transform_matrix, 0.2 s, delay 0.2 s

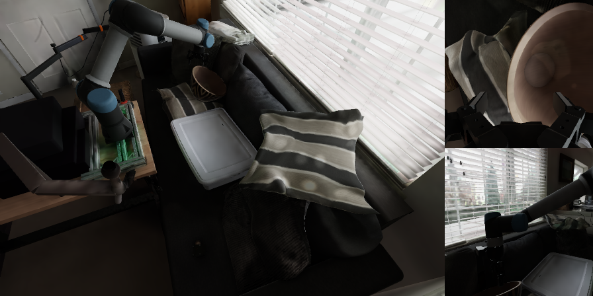R 588 457 376, -20 14 -97, 92 -31 -24, 85. Camera 202 -972 1180, 24 60 -76, 92 -38 -1
matrix: 0.329 0.923 -0.202 0.588 0.942 -0.305 0.139 0.457 0.067 -0.236 -0.970 0.376; gripper: 0.085

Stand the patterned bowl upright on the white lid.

matrix: 0.300 0.928 -0.221 0.576 0.954 -0.287 0.089 0.465 0.019 -0.238 -0.971 0.373
